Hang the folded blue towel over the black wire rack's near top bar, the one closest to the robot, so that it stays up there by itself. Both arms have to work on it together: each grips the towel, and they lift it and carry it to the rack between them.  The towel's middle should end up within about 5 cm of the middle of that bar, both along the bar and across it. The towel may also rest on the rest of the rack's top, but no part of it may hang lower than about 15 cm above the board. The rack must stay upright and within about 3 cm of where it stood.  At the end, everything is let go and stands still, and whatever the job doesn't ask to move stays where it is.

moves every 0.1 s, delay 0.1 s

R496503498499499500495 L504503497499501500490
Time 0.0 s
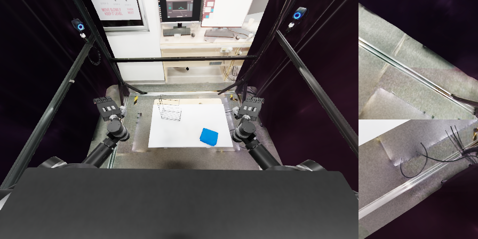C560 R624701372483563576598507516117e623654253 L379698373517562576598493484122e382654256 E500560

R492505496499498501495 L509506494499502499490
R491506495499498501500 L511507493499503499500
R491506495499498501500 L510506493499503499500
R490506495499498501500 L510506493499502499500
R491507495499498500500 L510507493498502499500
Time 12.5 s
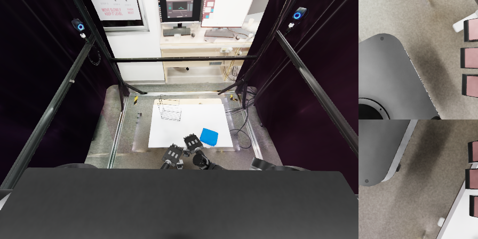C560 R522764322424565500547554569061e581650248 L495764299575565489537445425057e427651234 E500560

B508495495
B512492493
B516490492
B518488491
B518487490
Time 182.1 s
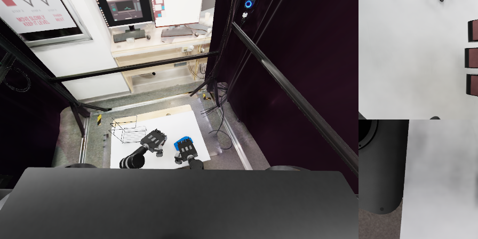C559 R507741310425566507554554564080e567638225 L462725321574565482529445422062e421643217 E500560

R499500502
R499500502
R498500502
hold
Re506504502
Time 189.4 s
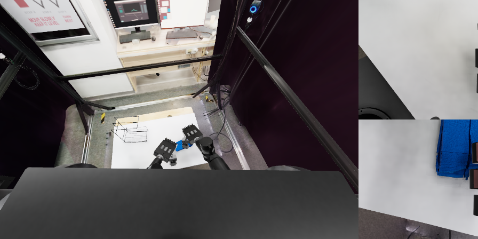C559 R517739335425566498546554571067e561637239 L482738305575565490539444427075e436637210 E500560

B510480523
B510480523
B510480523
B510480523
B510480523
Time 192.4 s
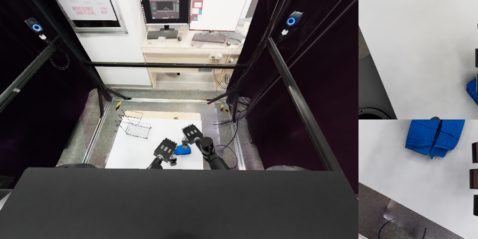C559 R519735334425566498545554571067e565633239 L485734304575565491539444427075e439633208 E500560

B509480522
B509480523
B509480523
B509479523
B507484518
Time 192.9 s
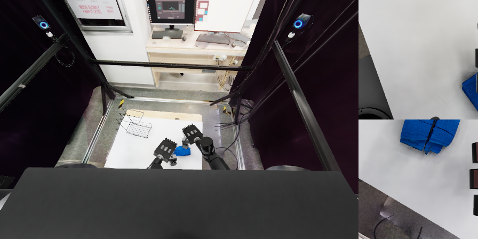C559 R516740334425566498545554571067e561638239 L481739304575565490539444427075e435638209 E500560

B508484518
B508483519
B508482520
B509480521
B507483517
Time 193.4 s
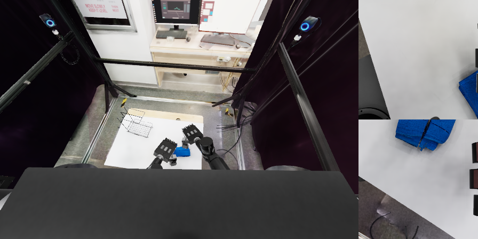C559 R516736336425566498545554571067e561634240 L481735306575565490539444427075e435634210 E500560

B506488512
B504492507
B503496504
hold
hold
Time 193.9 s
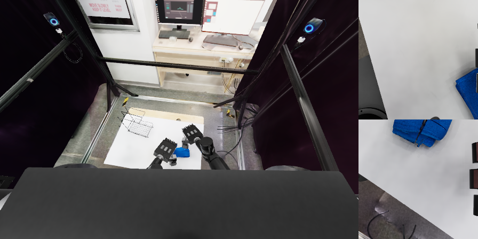C560 R519735335425566499546554571067e563633240 L484734306575565490538444427075e438633211 E500560

hold
hold
R498506500499499500494 L498499495500498500512
R496511500499498501494 L496500490501496500512
R496511502500497500500 L495501488501496499500
R499507502 L497500493
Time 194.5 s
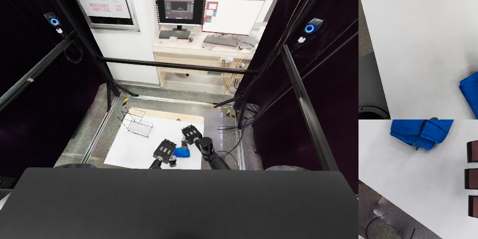C560 R517738335424565496544555571060e566635242 L483734303576565493541445428087e437632208 E500560

R499507501 L497502493500500500512
R498510499 L496503490500500500512
R499510499 L495504490
R498508499 L496503491
R499508500501500500492 L498504495
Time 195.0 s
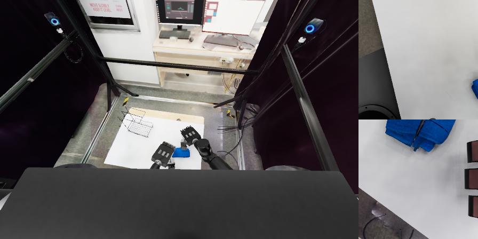C560 R516743335424565496543555571060e572638247 L481735299576564494541445428099e434633205 E500560

R500508500501500500492 L499505499
R501507500 L499504501
R499506500 L500504500
R499505500 L500503500
R500504500 L500503500
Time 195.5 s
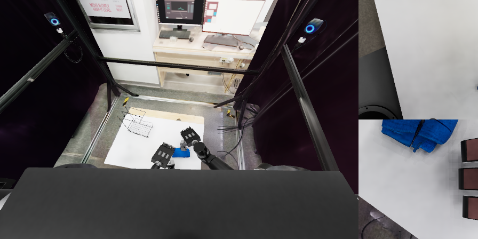C560 R515747334424565496544555571052e575640252 L481738298576565494541444428099e432634205 E500560

R500504500 L500503500
R500504500 L500503500
R500503500 L500502500
R500503500 L499502501
R499503500 L499502501
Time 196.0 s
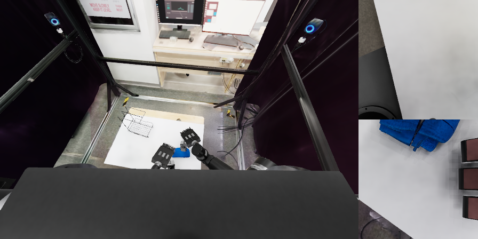C560 R515749334424565496544555571052e576640255 L481739298576565494541444428099e431635206 E500560

R499502500 L500502500
R500501500e504501503
R500501500e505501503 L500501500
R500501501
R500501500 L500501500
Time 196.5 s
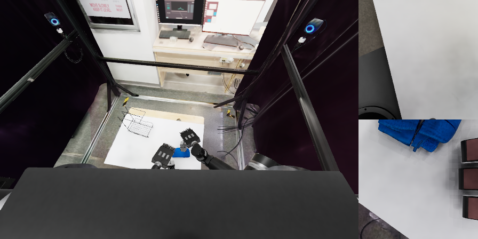C560 R515751334424565496543555571052e576640257 L481740298576565494541444428099e431636207 E500560

R500502500 L500502500
R500502500 L499502501
R500501500 L499501501
R500502500 L500501500
hold
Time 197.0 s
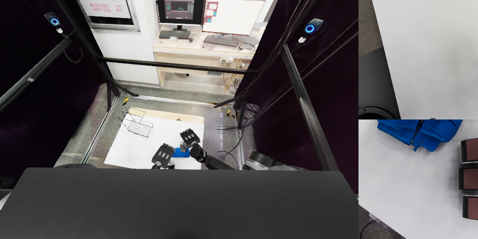C560 R515752334424565496544555571052e575639258 L481741298576565494541444428099e430636207 E500560

R500500500 L500501500
R500501498e504502501 L500502500
R500501498e504502501 L500502500
hold
hold
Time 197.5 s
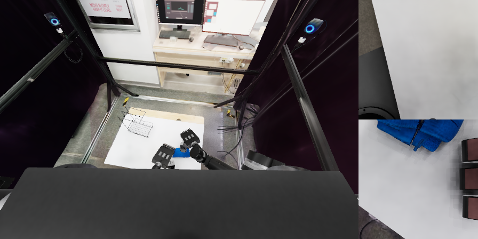C560 R515752334424565496543554572052e575639259 L481742298576565494541445428099e430637208 E500560

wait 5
R500500499 L500501500
R500500497
R500499497 L500501500
R500500498
R500500498
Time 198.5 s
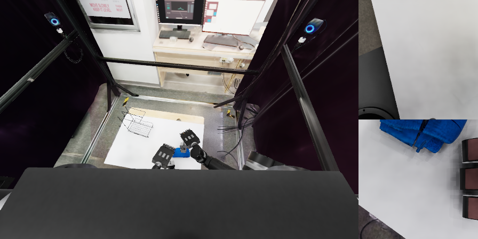C560 R515753333424565496543554572052e576640257 L481743298576565494541445428099e429637208 E500560

R500499498 L500501500
R500500497
R500500497
hold
R500500498
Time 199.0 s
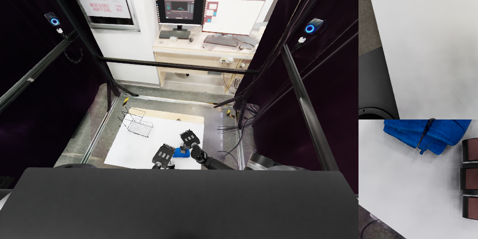C560 R515752332424565496543554572052e577640256 L481743298576565494541445428099e429637208 E500560

R500500498
R500500498
R500499498
R500499498
hold
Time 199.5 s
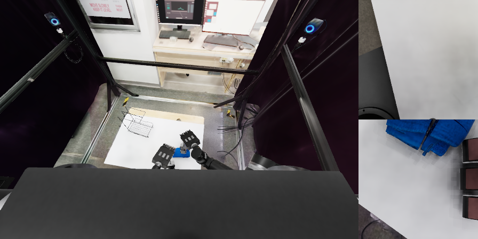C560 R515752331424565496543554572052e578641255 L481743298576565494541445428099e429637208 E500560

hold
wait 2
R500500499
R500500498
hold
R500500498
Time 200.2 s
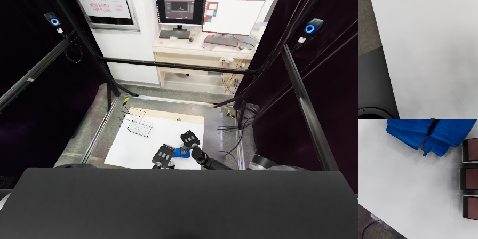C560 R515753330424565496543555572052e578641254 L481743298576565494541445428099e429637209 E500560

R500500498
R500500498
hold
hold
hold
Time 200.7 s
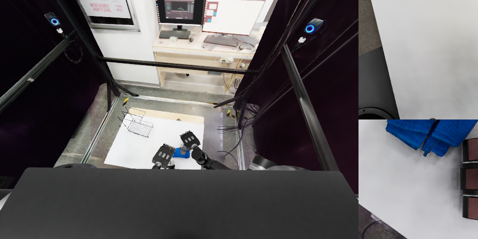C560 R515753329424565496543555572052e578642253 L481743298576565494541445428099e429637209 E500560

hold
R501498500
R501496499
R501495499
R501494499
R501492498
R501490497
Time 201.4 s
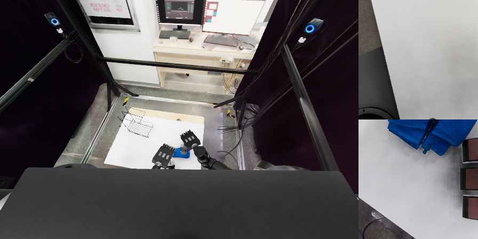C560 R516750329425566496543554572052e579643249 L481743298576565494541445428099e429637209 E500560

R501490495
R501490494
R500490492
R500490491
R500492491
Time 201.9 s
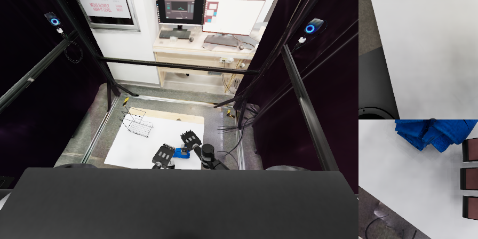C560 R516744327425566496543554572052e576642239 L481743298576565494541445428099e429637209 E500560

R500494491
R500496494
R500498496
R500499498
R500499498
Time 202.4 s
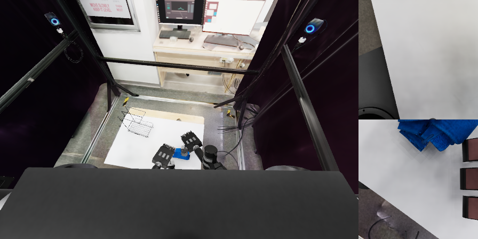C560 R517742323424565496544554572052e571639233 L481743298576565494541445428099e429637209 E500560

R500498498
R500498498
hold
hold
hold
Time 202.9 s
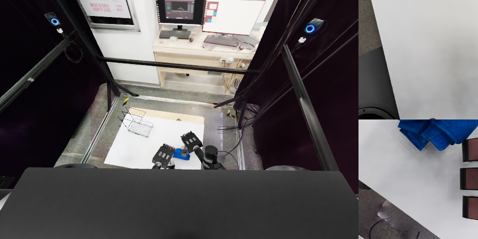C560 R517742323424565496544554572052e571639232 L481743298576565494541445428099e429637209 E500560

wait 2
R501504500
R502508500
R503510501
R503511501
R503510502
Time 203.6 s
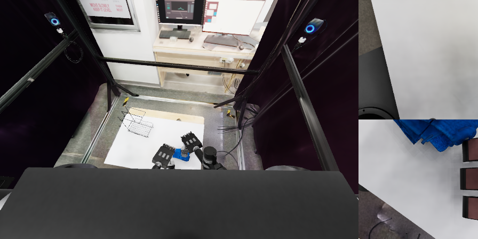C560 R517745322424565496544555571052e576642235 L481743298576565494541445428099e429637208 E500560

R503508501
R501504500 L500495500499501501500
L499490499
L500488501500502500500
L500487503
